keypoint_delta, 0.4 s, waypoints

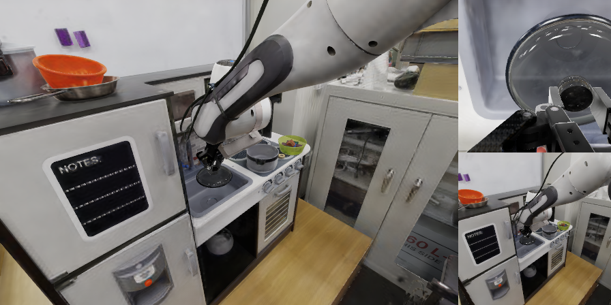R -67 384 588, -20 95 22, -74 0 -68, 30. Camera 530, -2 49 87, 100 4 0

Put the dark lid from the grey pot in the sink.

R495552508476501478521501519
